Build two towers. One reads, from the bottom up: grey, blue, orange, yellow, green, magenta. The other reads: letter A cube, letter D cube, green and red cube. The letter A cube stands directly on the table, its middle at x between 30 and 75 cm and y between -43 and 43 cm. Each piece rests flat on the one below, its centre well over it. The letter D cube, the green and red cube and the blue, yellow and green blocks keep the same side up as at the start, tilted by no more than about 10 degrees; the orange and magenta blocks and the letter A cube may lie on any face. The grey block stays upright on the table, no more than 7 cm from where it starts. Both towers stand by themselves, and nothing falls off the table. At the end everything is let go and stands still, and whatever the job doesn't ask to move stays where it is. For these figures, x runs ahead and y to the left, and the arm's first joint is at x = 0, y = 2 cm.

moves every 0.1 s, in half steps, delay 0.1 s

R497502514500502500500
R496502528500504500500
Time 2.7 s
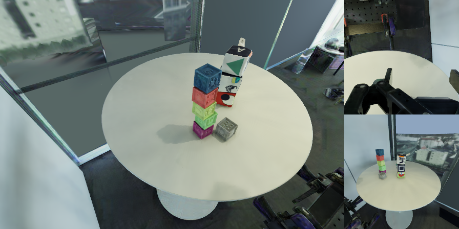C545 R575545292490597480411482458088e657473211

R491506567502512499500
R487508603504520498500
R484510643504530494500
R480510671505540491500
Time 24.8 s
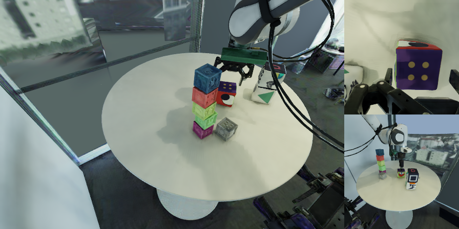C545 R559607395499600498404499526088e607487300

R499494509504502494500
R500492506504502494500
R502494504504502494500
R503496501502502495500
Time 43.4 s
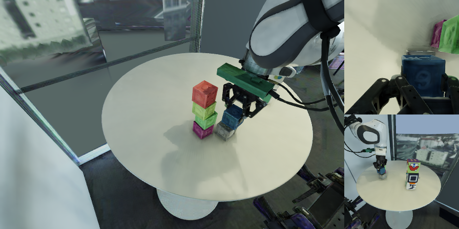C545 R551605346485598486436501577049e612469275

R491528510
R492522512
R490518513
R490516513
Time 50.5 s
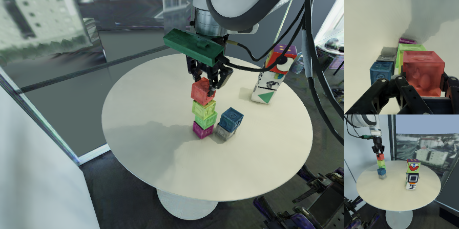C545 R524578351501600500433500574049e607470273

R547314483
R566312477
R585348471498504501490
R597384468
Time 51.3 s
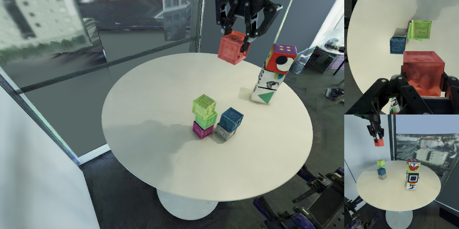C545 R541547352502600501434501575049e618464262

R553636467497504503490
R543652469498504505490
R530646472500504504490
R521638478500504504490
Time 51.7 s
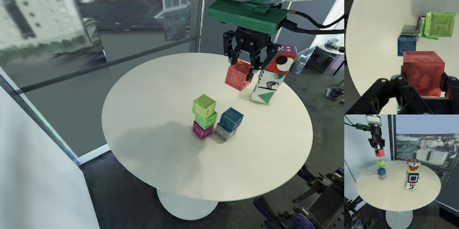C545 R548565350503600500434502575049e620463261

R513614484
R508592488
R505562491
R503538492
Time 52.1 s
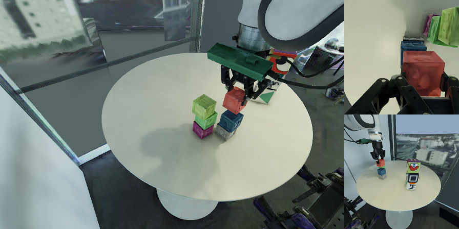C545 R550588348502600499434502575049e616465267

R504512494
R504496494
R504488494
R503486492
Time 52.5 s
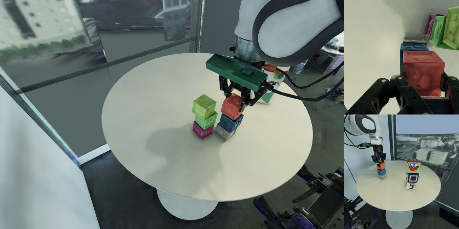C545 R550593349502600499434502575049e614466269

R505486491
R505486491
R505486491
R505488491
R503492492
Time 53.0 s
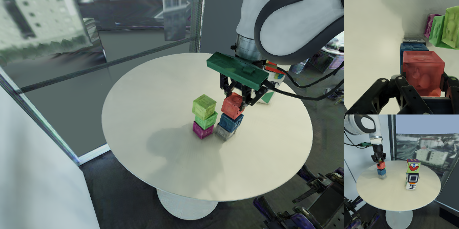C545 R550592348501600499435501576049e614466268

R502496495
hold
hold
R498504501
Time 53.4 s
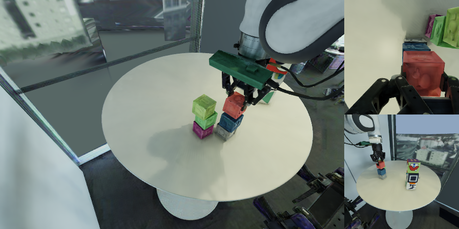C545 R551591347501600500435501576049e616465267

R496504502
R496502502
R496502502
R496502502
R496502502
R496502502
R496502502
R496510502
R499516503
R499520503
R499522503
R499518503
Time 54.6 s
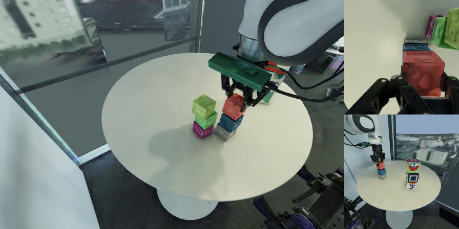C545 R551592347501600499435501576049e615466268

R501512502
R501506502
hold
hold
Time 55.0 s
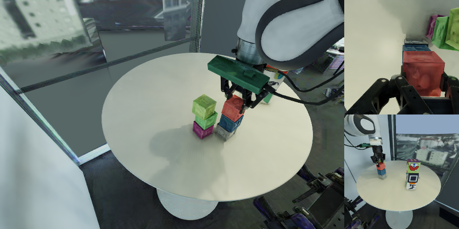C545 R551594347501600499435501576049e614466269

hold
R501504502500502500540
R501508502500502500540
R500508500500502500540
R500508500500500500532
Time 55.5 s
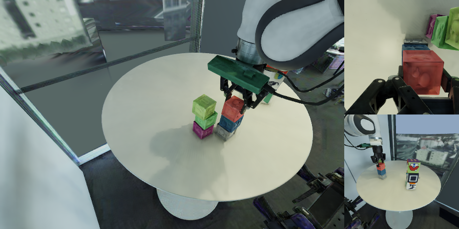C545 R551594348501600499435501576060e614466269

R503490497500500500523
R504474494500500500514
R498444494500500500506
R491416495
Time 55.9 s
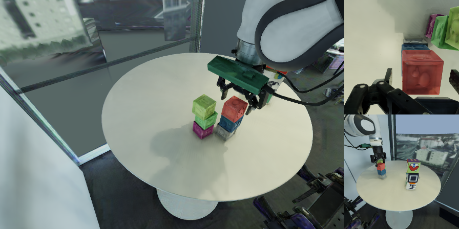C545 R550594348500600500435500576088e614466268

R460406497
R431408501
R398436504497504497500
R378466508497504497500
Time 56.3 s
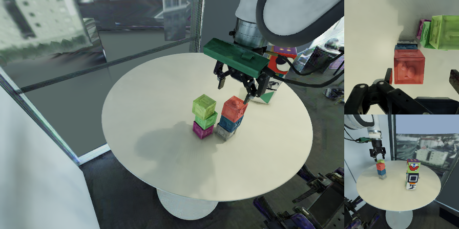C545 R544583349499600501435499576088e615465266

R387506510496504495500
R405538516496502495500
R440550516495502493500
R468548518497502493500
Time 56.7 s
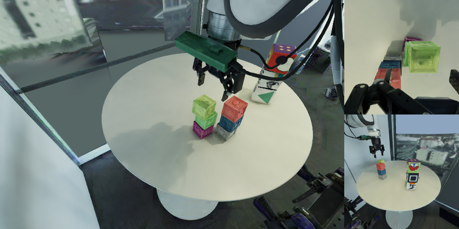C545 R529581348498600501436498577088e609468270

R484528518
R491510515
R495498513
R496492510
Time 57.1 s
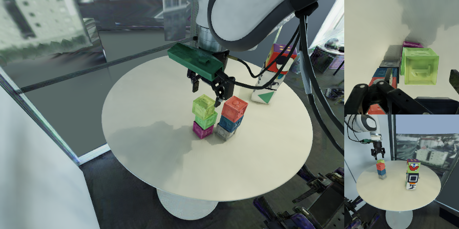C545 R526587349500600498436501577088e605471274

R498492510
R499494509
R499496507
hold
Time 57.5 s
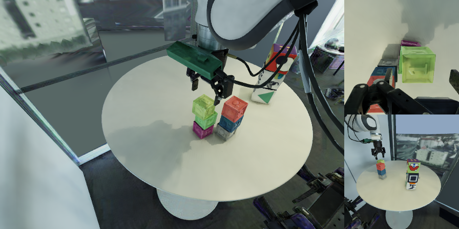C545 R526586350500600500437500577088e605471274

hold
hold
R504500498
hold
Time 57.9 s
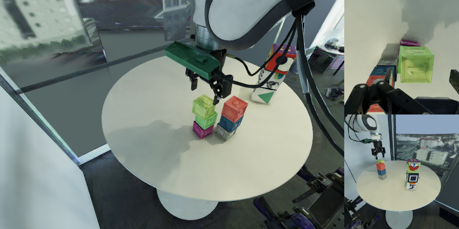C545 R525586350501600500436501577088e604471275

hold
hold
hold
hold
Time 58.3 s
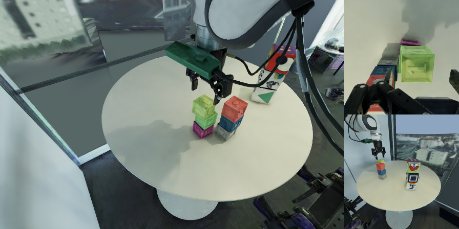C545 R526586350501600500437501577088e604472275

R501514497
R500526496500502500500
R500544496
R501558497
R500556500
R498550501
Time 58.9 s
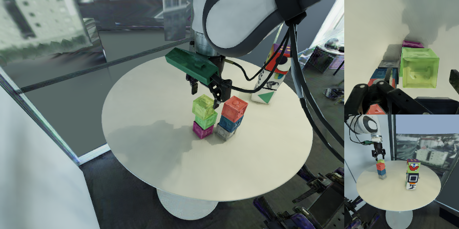C545 R526591350502600498437503578088e603473276

R498532501
R498516501
R500506500504500505460
R500502500504500505460
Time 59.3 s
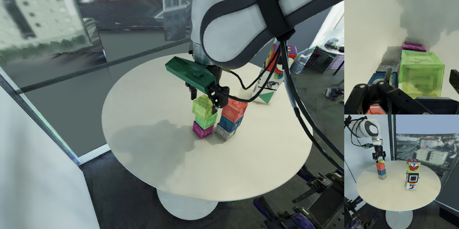C545 R526596350503600498437503578087e601474278

R502504499503500503460
R505502496501500502460
R505498496501500502460
R503496497501500502460
